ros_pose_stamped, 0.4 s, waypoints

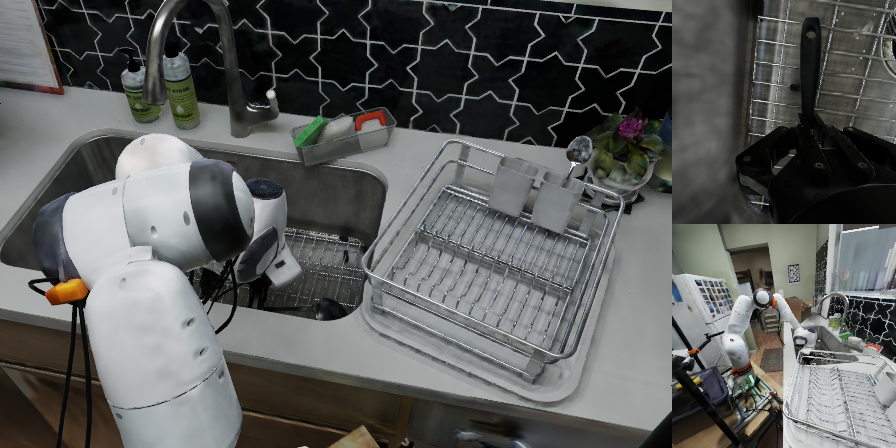R 250 471 -180, -13 3 -99, 61 79 -5, 15. Camera 1 -210 848, 37 57 -73, 84 -55 0
pose: {position: {x: 0.2496, y: 0.4705, z: -0.1801}, orientation: {x: -0.322, y: -0.944, z: 0.006, w: 0.066}}
gripper: {position: 0.0149}

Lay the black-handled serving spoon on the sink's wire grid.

pose: {position: {x: 0.2540, y: 0.4743, z: -0.1907}, orientation: {x: -0.314, y: -0.947, z: 0.002, w: 0.071}}
gripper: {position: 0.0003}
